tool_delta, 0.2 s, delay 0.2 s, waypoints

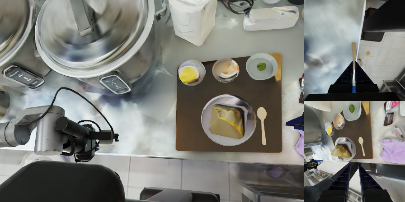R 224 660 105, -46 86 21, 82 50 -26, 26. L -395 785 68, 3 100 -9, 8 -9 -99, 9. Camera 851, -22 93 28, 97 23 0

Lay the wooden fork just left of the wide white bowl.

R501500500500500500499 L662461505511522572491
